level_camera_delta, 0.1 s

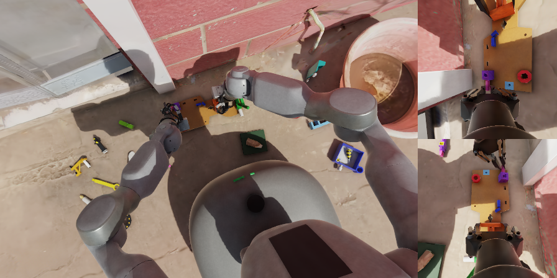R 27 1108 211, -26 96 -8, -30 0 95, 60. L -178 1118 194, -13 86 49, 26 51 -82, 12. Camera 1142, 0 100 5, 100 0 0

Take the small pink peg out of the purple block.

R501500501500500500459 L476500494500499502488
